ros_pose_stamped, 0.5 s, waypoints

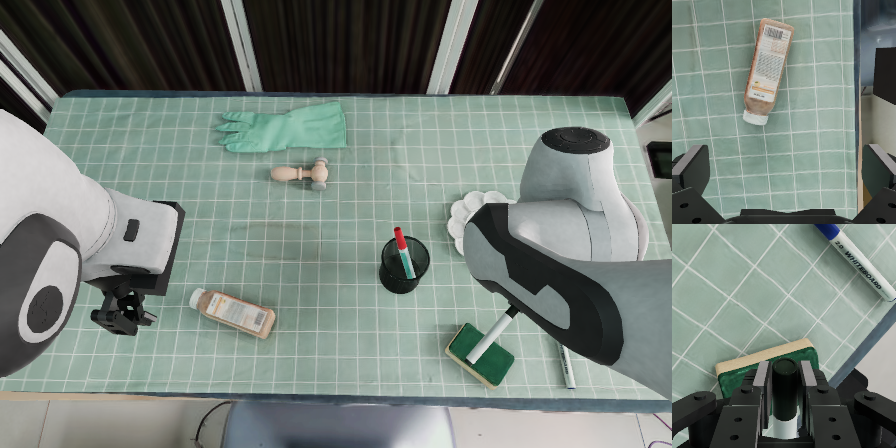R 400 -285 147, -30 -13 -94, -66 -68 31, 15. L 336 247 322, 1 -3 -100, -100 1 -1, 85. Camera 191 -7 873, 41 5 -91, 8 -100 -2
right_pose: {position: {x: 0.4002, y: -0.2851, z: 0.1474}, orientation: {x: 0.909, y: -0.381, z: -0.117, w: 0.120}}
right_gripper: {position: 0.0150}
left_pose: {position: {x: 0.3361, y: 0.2473, z: 0.3223}, orientation: {x: 0.705, y: -0.709, z: 0.016, w: 0.006}}
left_gripper: {position: 0.0849}

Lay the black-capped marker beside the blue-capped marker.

right_pose: {position: {x: 0.4060, y: -0.3266, z: 0.0912}, orientation: {x: 0.979, y: -0.101, z: -0.170, w: 0.050}}
right_gripper: {position: 0.0000}
